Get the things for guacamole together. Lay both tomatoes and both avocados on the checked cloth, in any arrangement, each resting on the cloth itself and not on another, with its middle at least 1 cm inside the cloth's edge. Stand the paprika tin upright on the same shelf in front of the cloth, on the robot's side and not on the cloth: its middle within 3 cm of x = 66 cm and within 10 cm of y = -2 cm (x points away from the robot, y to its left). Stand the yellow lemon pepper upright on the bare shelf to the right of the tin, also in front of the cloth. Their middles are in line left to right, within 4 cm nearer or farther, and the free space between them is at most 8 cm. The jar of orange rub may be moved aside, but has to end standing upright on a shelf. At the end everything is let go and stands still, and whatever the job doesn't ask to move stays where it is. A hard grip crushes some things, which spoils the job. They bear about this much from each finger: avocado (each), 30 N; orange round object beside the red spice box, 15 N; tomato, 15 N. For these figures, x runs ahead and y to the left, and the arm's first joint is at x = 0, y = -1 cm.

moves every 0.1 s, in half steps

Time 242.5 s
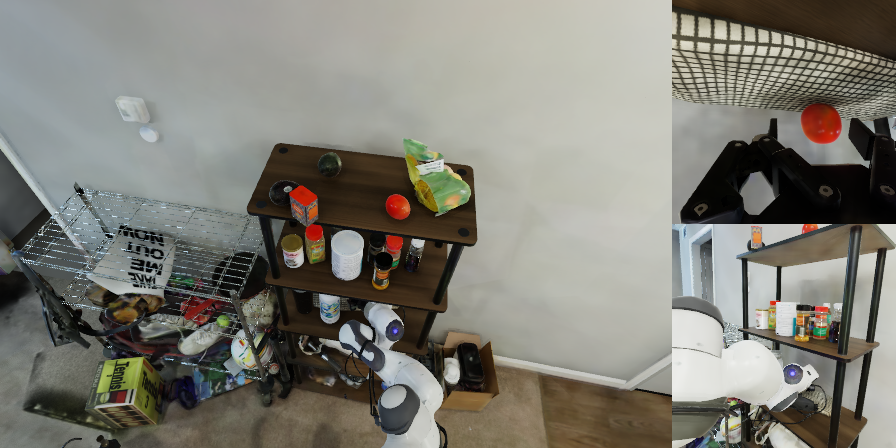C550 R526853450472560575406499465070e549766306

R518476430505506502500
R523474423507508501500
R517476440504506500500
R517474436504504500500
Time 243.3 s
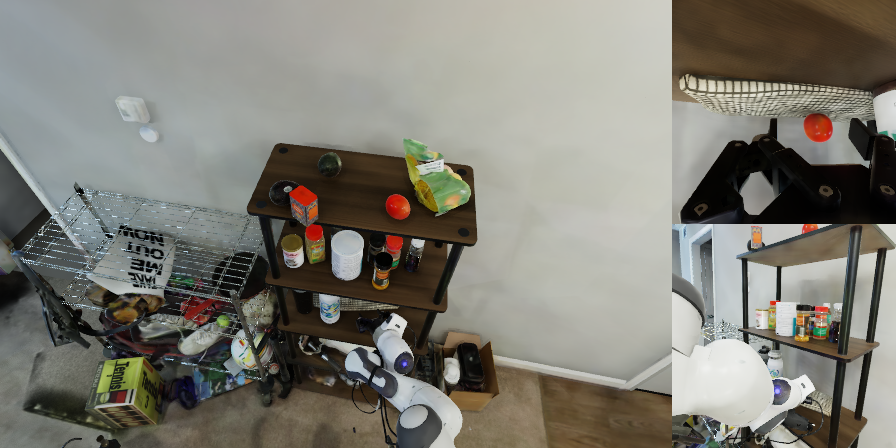C550 R535852428477557579404499472070e558758290

R508468436
R507464427501494497500
R502464446501494497500
R500464443498490497508
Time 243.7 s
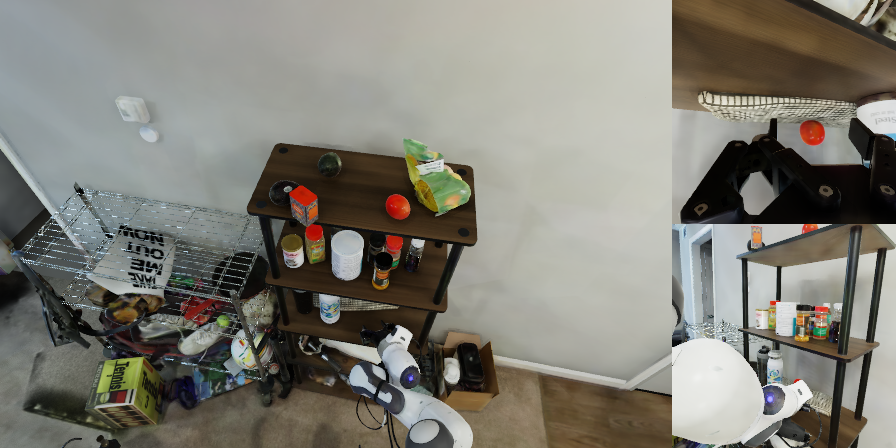C550 R538852415476558578404499472071e561754281

R496464440495484496508
R493464430490480494506
R497466446492482493500
R498464444491480492505
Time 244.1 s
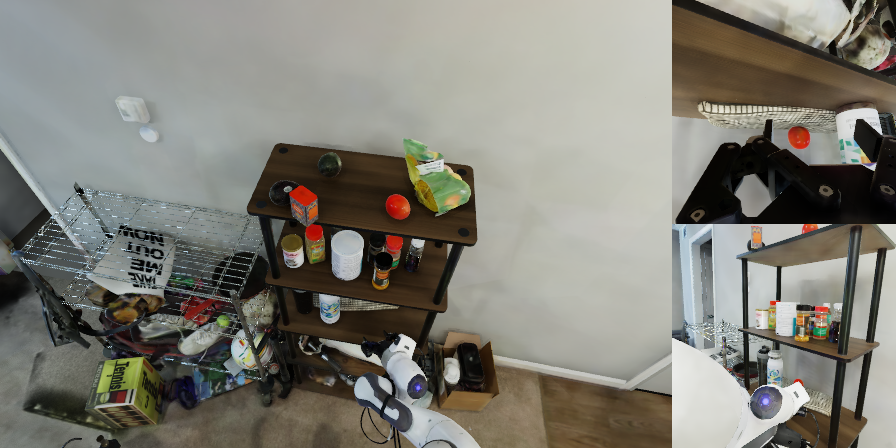C550 R538850404472562573406497467079e563751269

R493460439489476488505
R493456430488472486500
R499458450491476489500
R498434439492472486500
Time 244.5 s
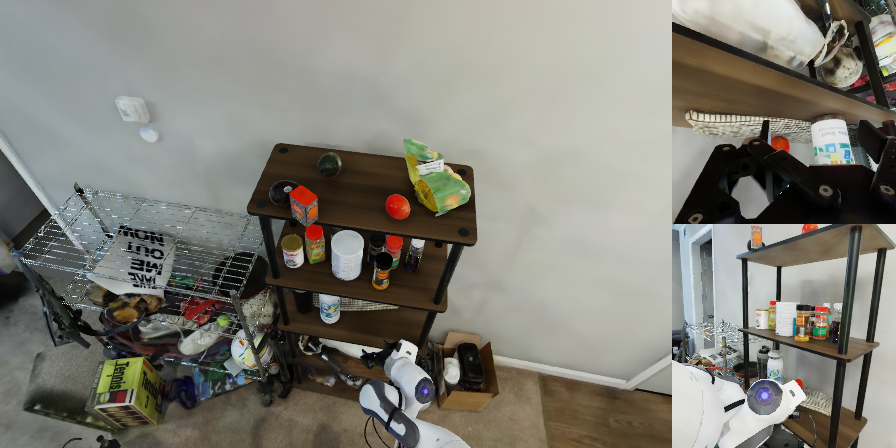C550 R536848392466568565410496458083e563747256

R495410430494464485500e483468384
R489372440497460486500
R490344450502462487500
R492328477508466493505
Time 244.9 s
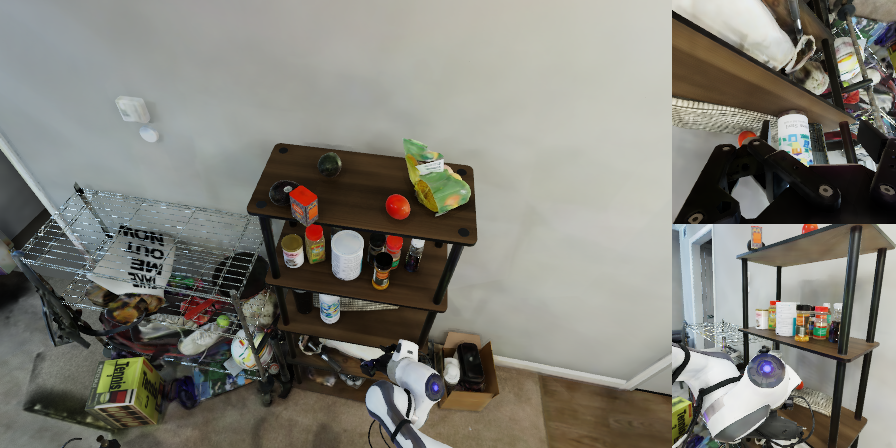C550 R532834380458572555418495443084e560743240

R490322499512468498505
R497316515517474502500
R509356525519482501500
R521352525520484503500
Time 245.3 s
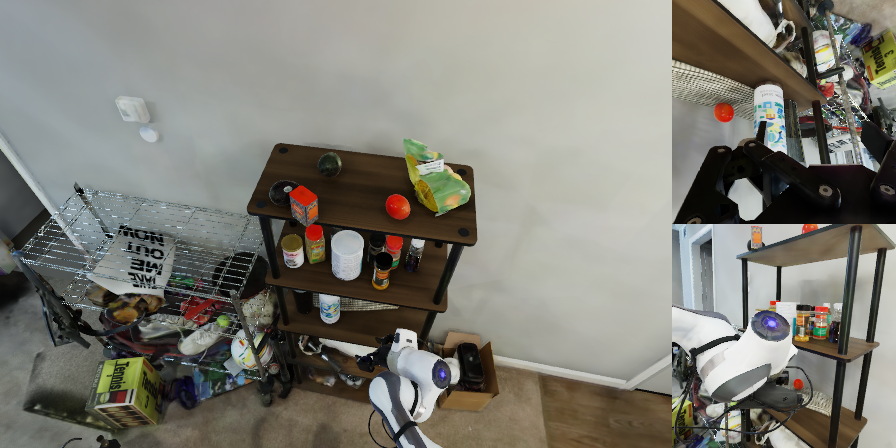C550 R526815378451571550426495433088e556740231

R536340523521488504500
R543362524521492504500
R554346522521494504500
R558334518522496506500
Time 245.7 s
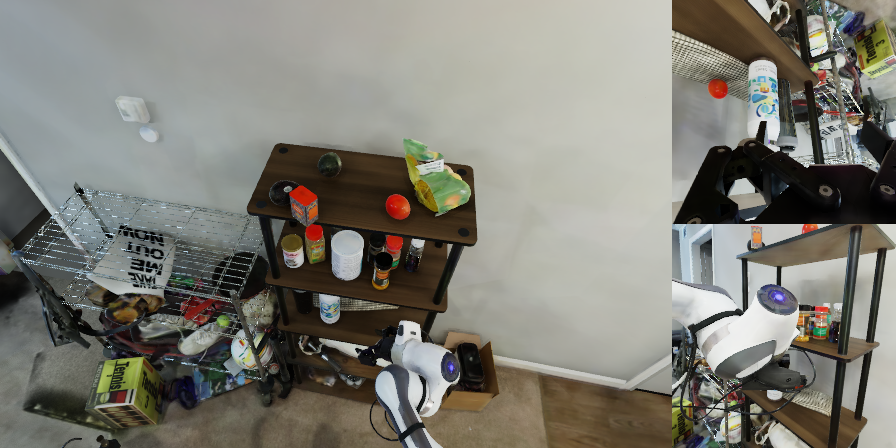C550 R526800378446568550429495430088e556742228

R556358519521498504500
R562342516521500504500
R564332512520502503500
R561356511517502502500
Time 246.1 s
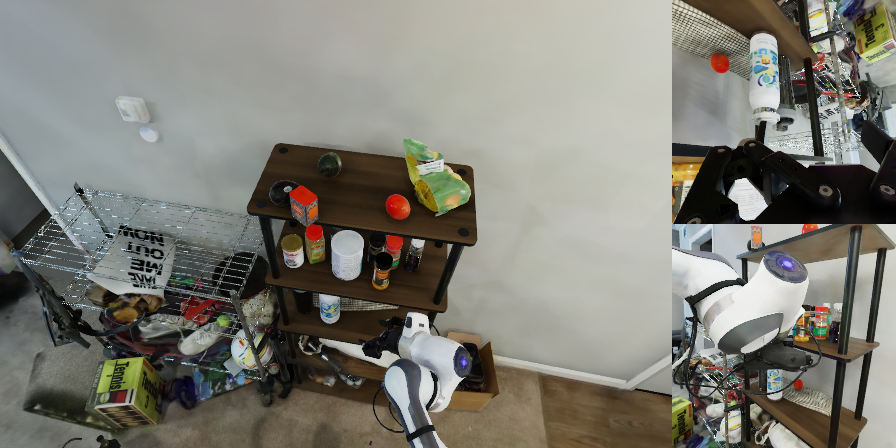C550 R528785379443563553430496429088e555743226

R565342509516504500500
R568330507514508501500
R563354506513508502500
R566340504512510500500
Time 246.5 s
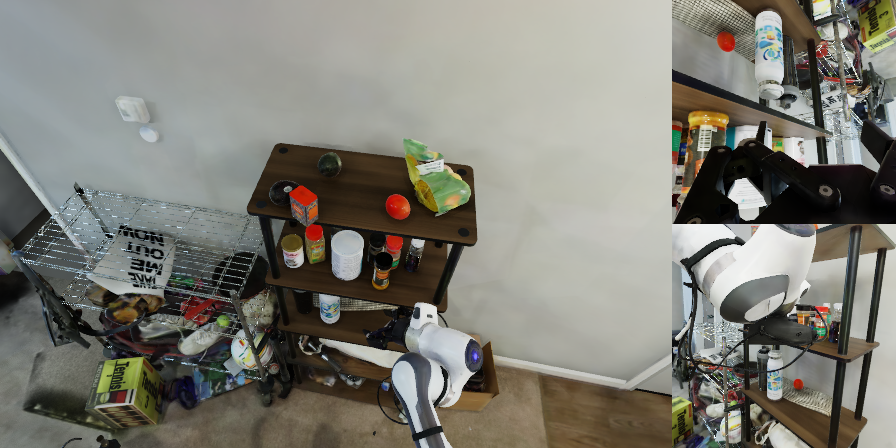C550 R530769379443561555429497430088e554742225

R569328500509512500500
R566354499509512500500
R571338499508514498500
R573330500505518497500
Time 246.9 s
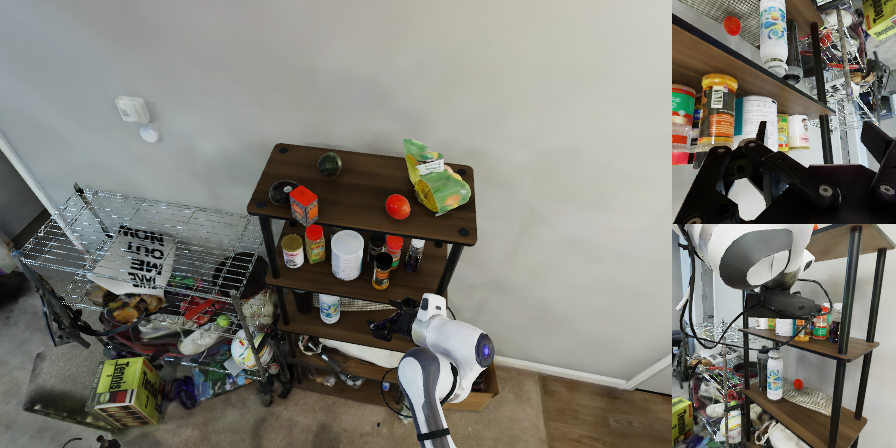C550 R532754379444559558427497432088e553740225

R569354500504516495500
R572340501503518494500
R564374500503514494500
R569352500502518492500
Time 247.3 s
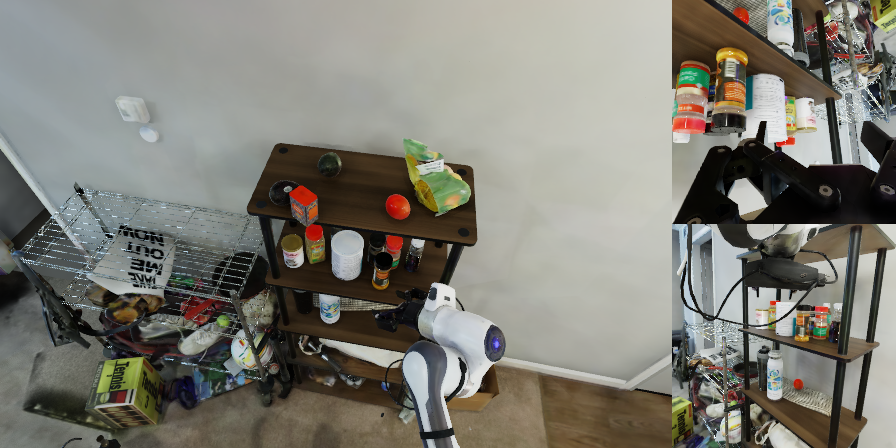C550 R535740379447560560423497436088e551735226

R572330498502520492500
R567348497503518494500
R569332496503520494500
R562366495503516494500
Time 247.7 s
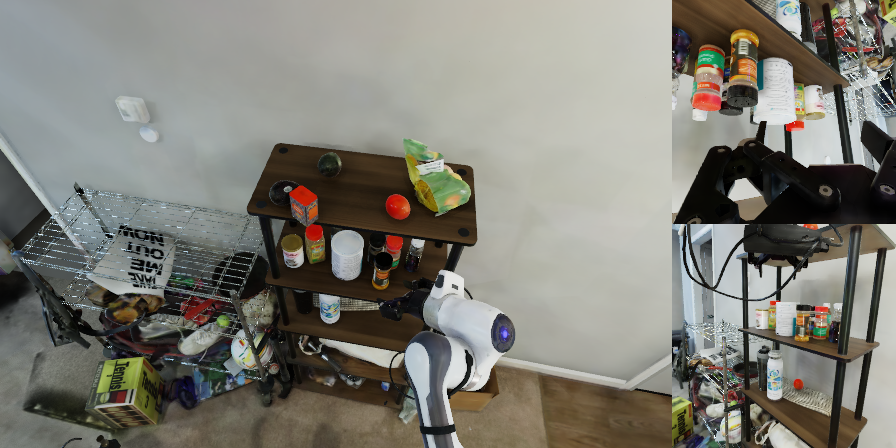C550 R538726380452562562419497441088e548729228

R565346493503518494500
R561370493504516495500
R564342496504520495500
R559366494505516497500
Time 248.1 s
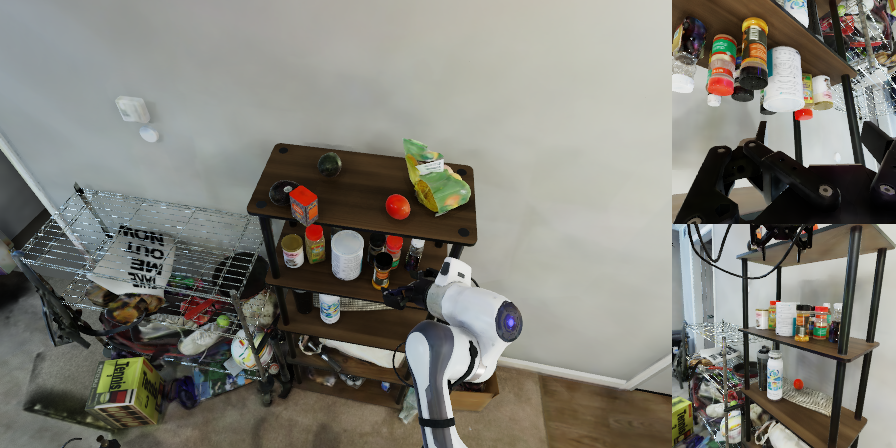C550 R540715381457563564416498445088e545723232

R563340497505520497500
R556364494505516497500
R555344513505522497500
R551368508506520499500
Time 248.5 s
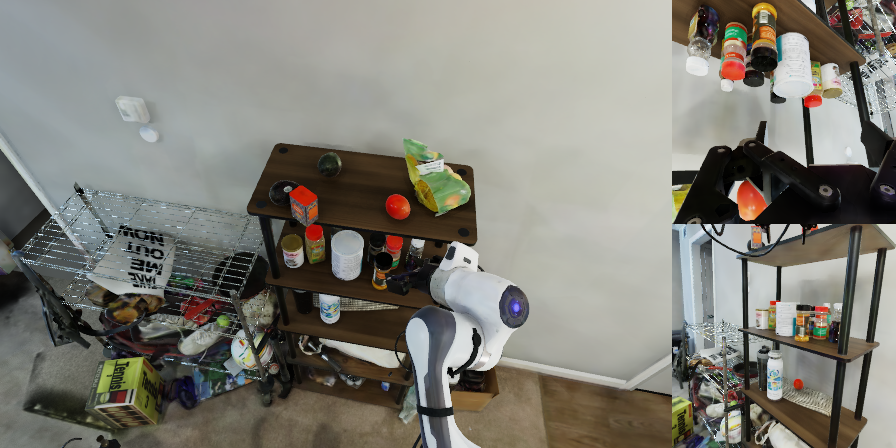C550 R542704384461564566413498451088e542718237

R550348524508524498500
R548342549509530500500
R548362537509526500500
R546360557511528499500
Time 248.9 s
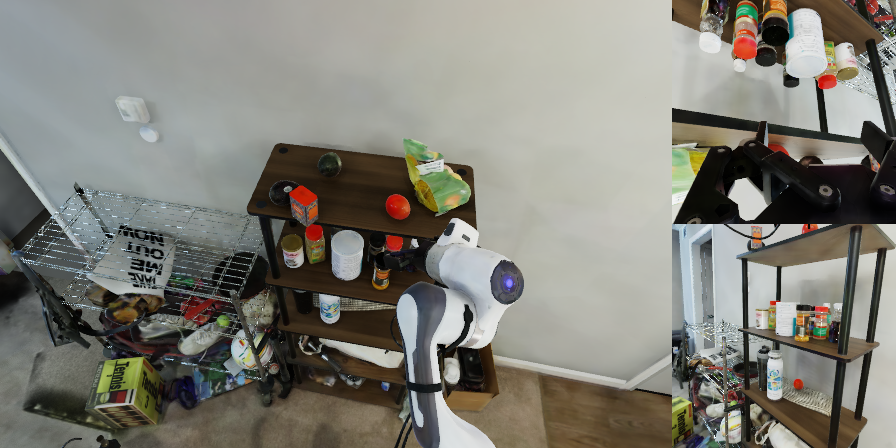C550 R542693392467564569409498458088e538712246

R544364562511530499500
R546360570513532499500
R547376547514526501500
R550394520513520499500
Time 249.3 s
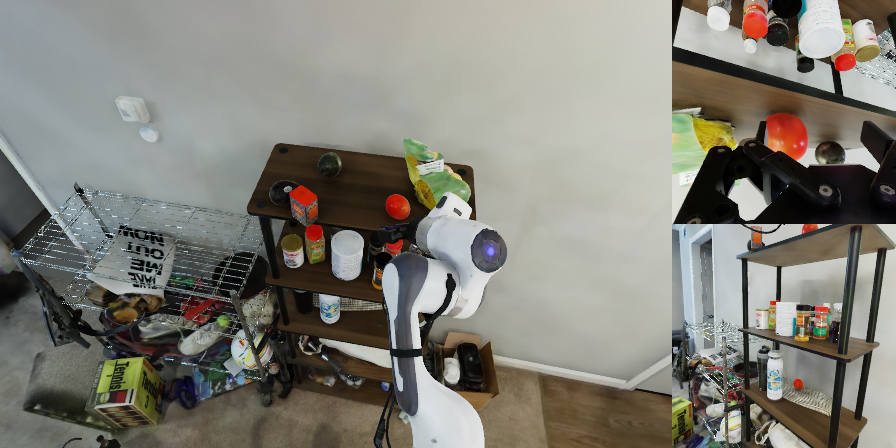C550 R540686404474565572406499467088e532707257

R554408495514514501500
R556418482514512501500
R553424477514510504500
R552430478514508504500
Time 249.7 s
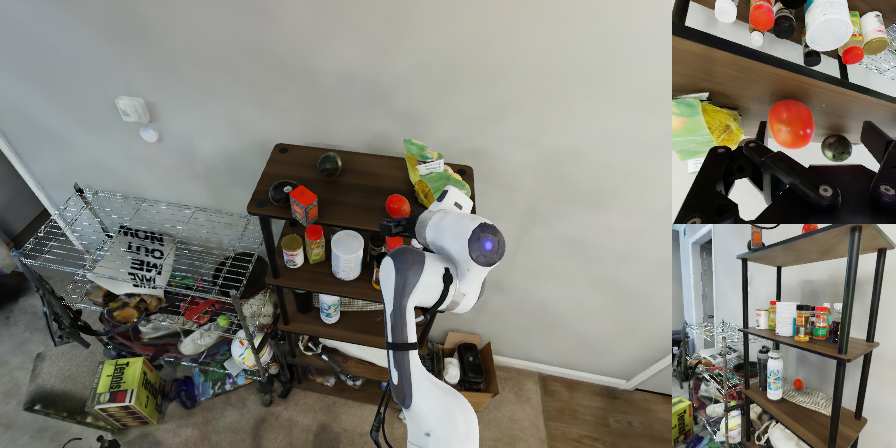C550 R542682404476564573405500469088e530706259

R546438479511508503500
R533452481508504502500
R520470486505502502500
R508486491
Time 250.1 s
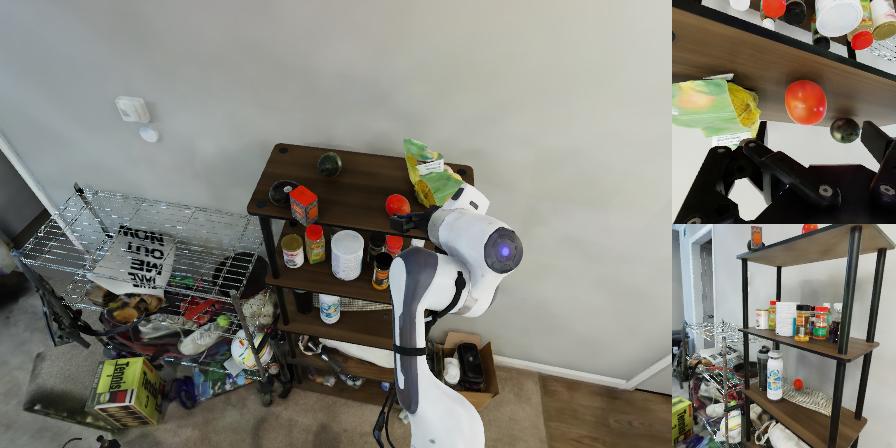C550 R548675403478560577404500473088e530706259

R500500496
R496504497
R495504498
R497502499
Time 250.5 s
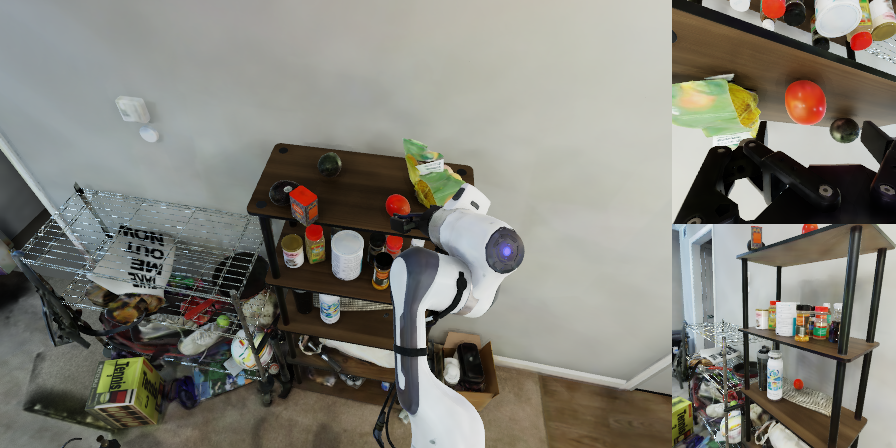C550 R547675402478560577404500472088e530706260

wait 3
R495516519
R488532539
R483550560
R482556570
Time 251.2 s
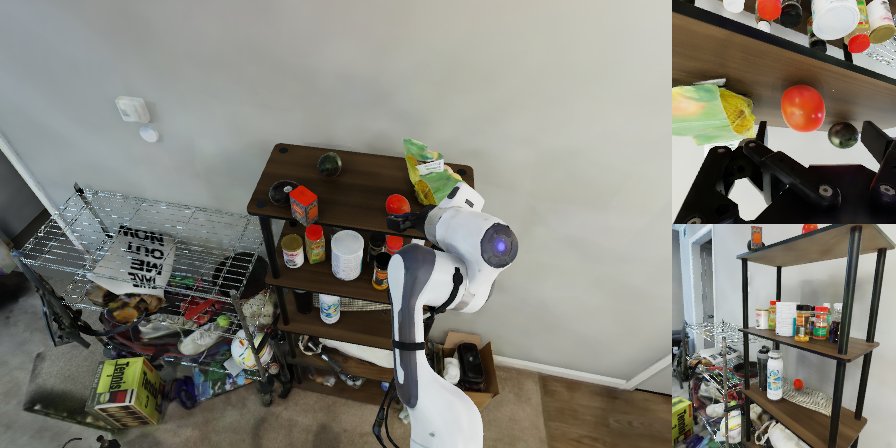C550 R545679406476561575404499471088e531706261

R485552571
R489542559
R493534550505504497500
R498526542505506497500
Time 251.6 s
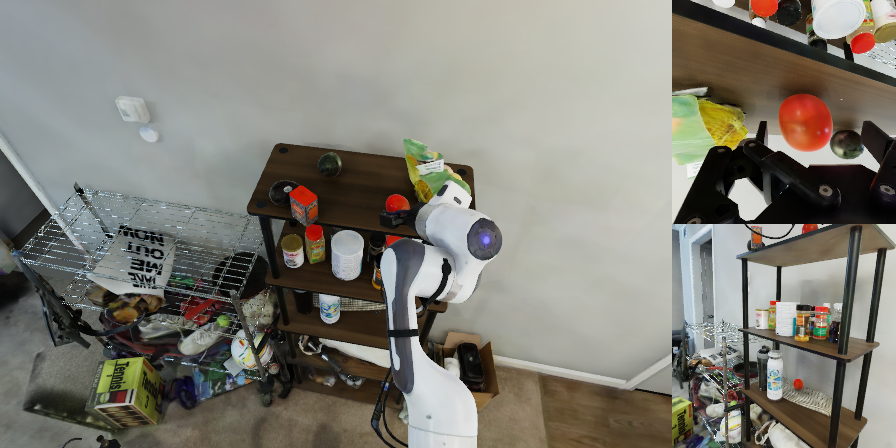C550 R542685413475561575405498469088e532707265

R500522537504506495500
R503520533503506496500
R502520531503506496500
R503518530504506495500
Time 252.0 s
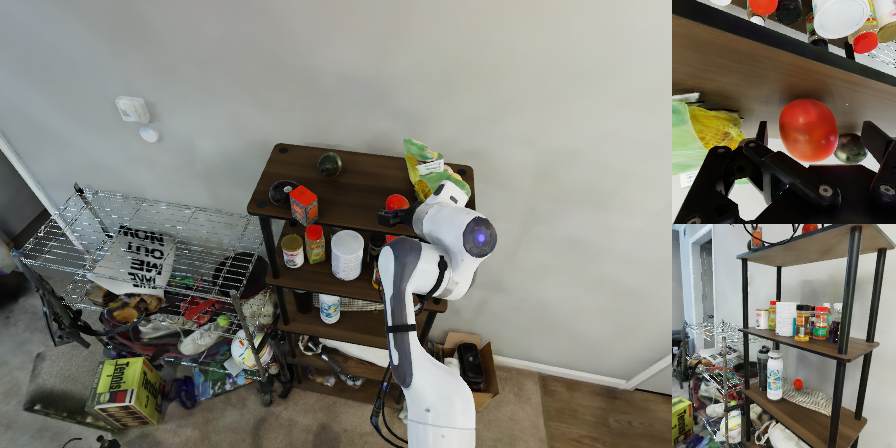C550 R542687416474561575405497469088e532708266

R503516530504506495500
R502516529504506495500
R503516526504506495500
R505512520503506494500
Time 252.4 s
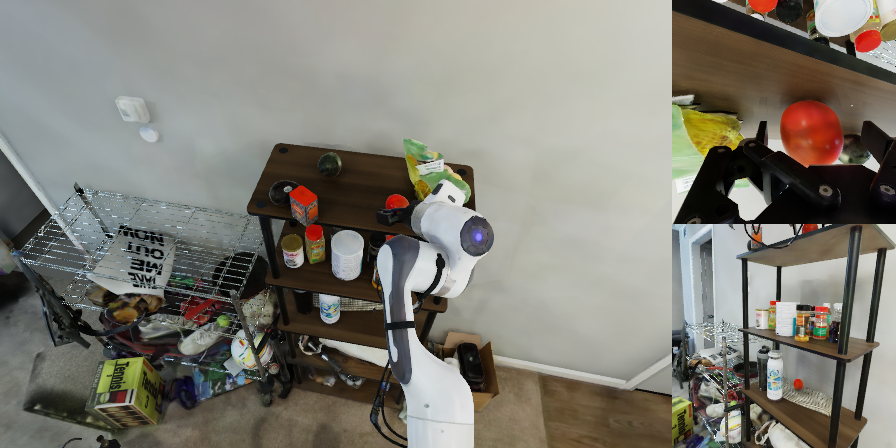C550 R541689418474560575405497469088e532708268

R505510518503506494500
R506508515503506494500
R506508515503506494500
R506508515503506494500
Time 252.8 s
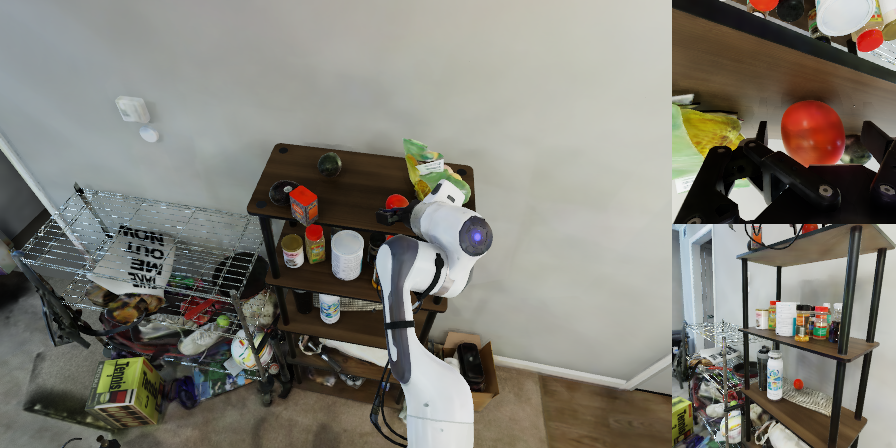C550 R541689419475560576405498470088e532708268

R504508511502506495500
R504506507501506497500
R502504503
hold
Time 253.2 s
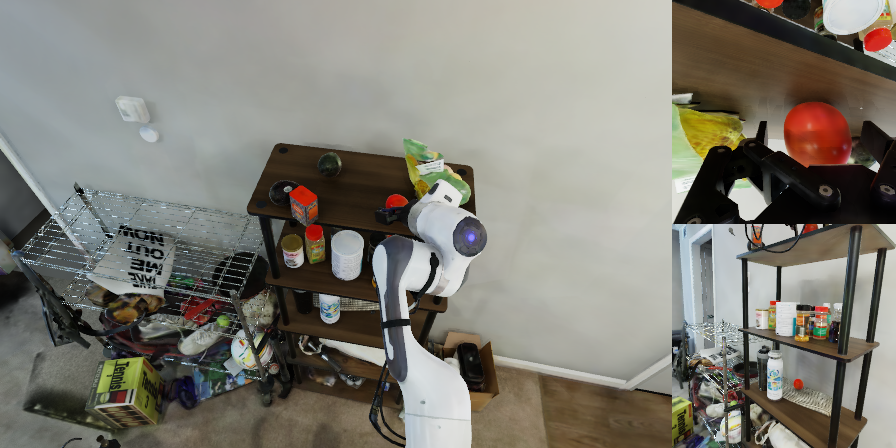C550 R541690421477560577404500471088e532708268

R503500496
R504500495
R503500496
hold
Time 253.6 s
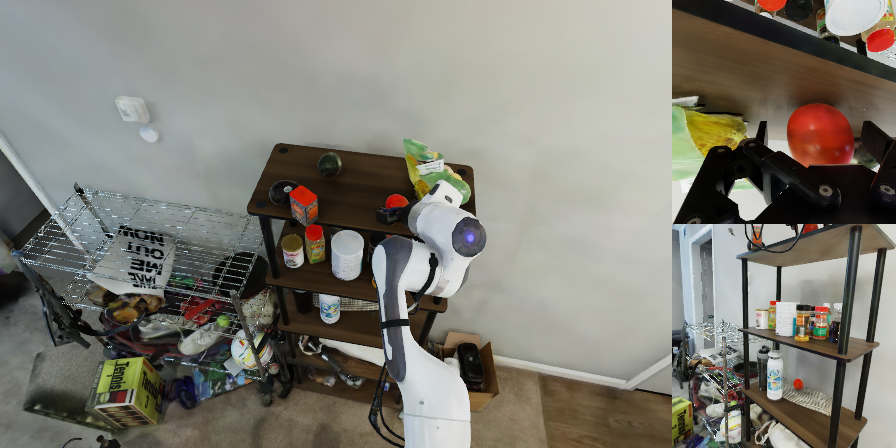C550 R542690421478560577404500473088e531707267

hold
R496498500
R496498500
R496498500
R497498499
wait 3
R497498499500498500466
R497498499500498500466
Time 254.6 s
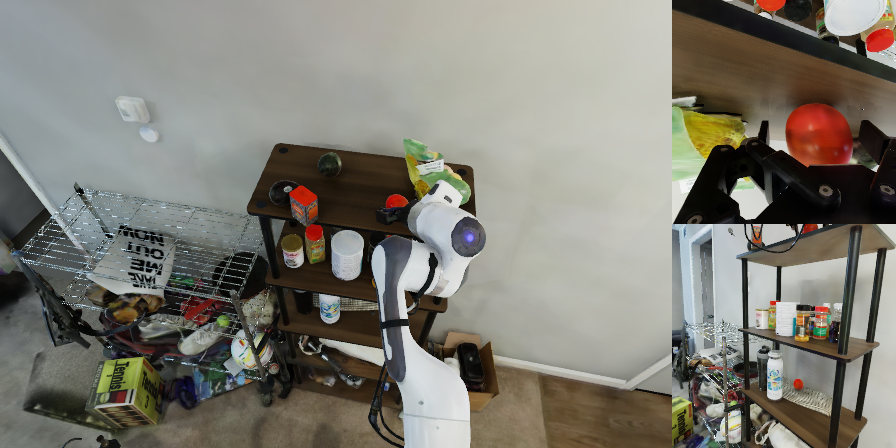C550 R542690421478560577404500473080e531707267

R499488498500498500469
R501476497500498500479
R506460483500498500489
R510446469
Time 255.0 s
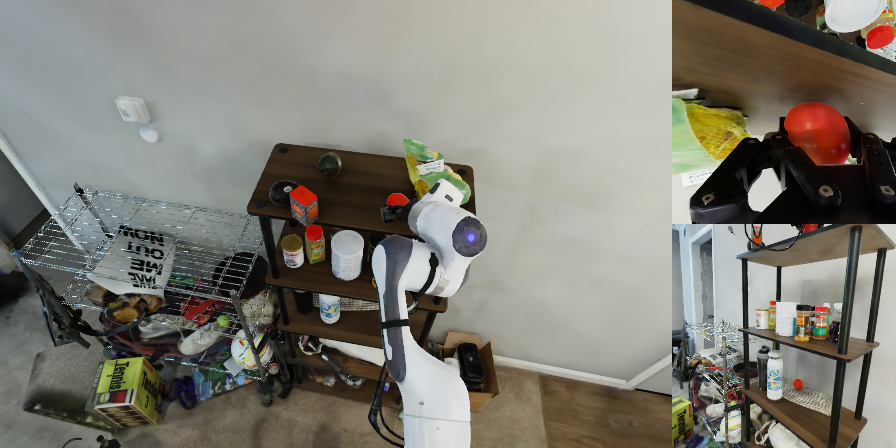C550 R542687420478559578404500473054e531707267

R510442457
R513440449
R509458458
R507474471
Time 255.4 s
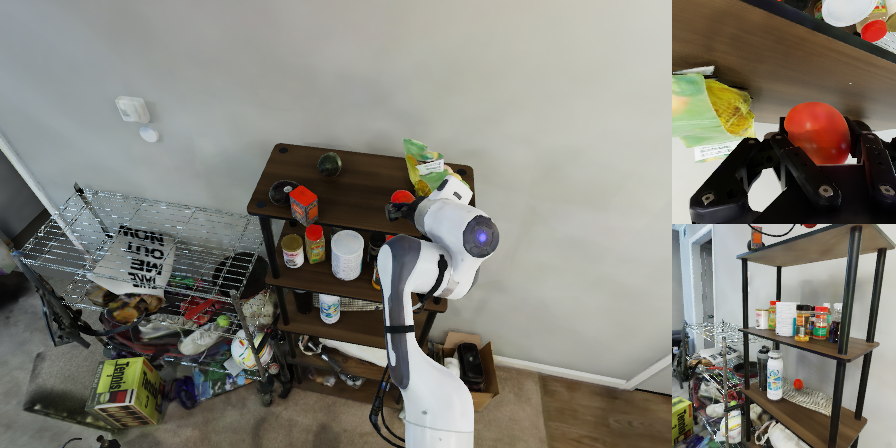C550 R544680415478559578404500473054e530707266

R502488483
R500496488
R501496490
R501496490
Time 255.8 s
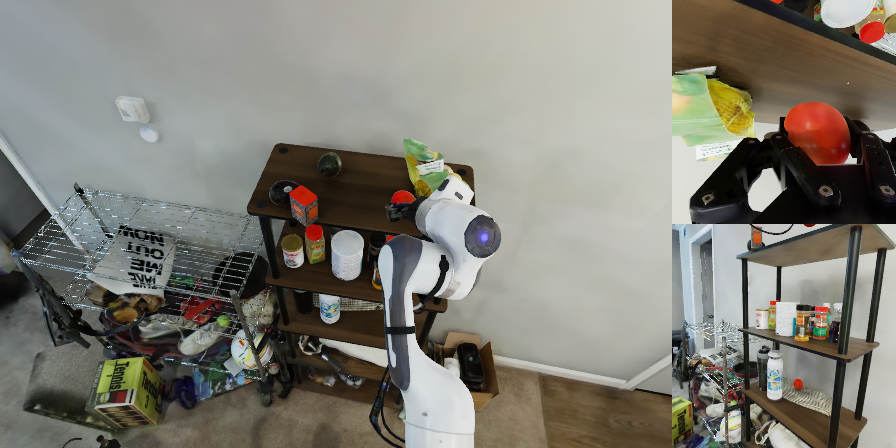C550 R544680414478559577404500472054e530707266

R502494492
R502494495
R502496499
hold
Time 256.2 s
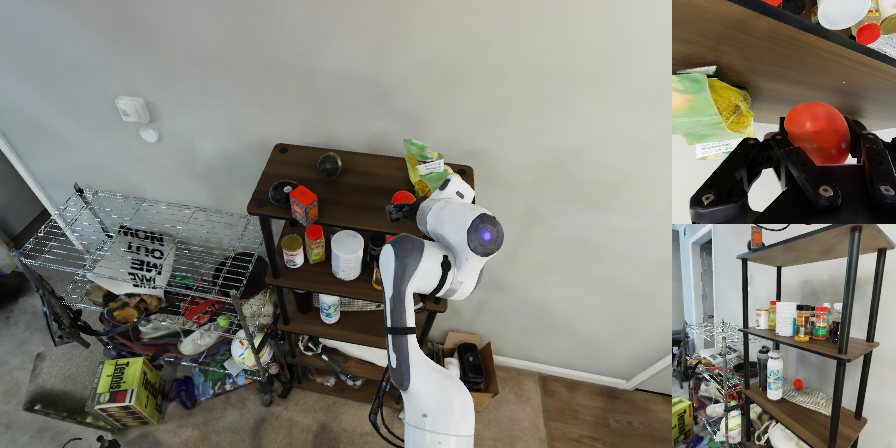C550 R544679413478560577404500472054e530706266

hold
R502502503
hold
hold
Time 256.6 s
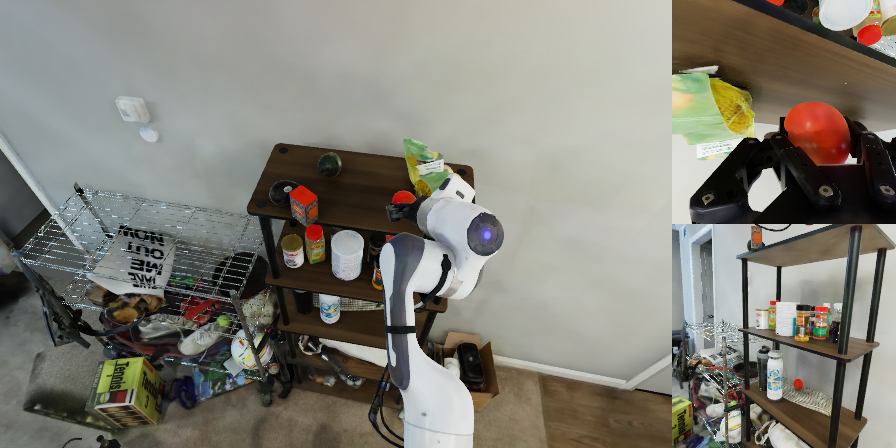C550 R544679413478560577404500472054e529706267

hold
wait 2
R501500469496496500500
R503500441492492498500
R507498414487490498500
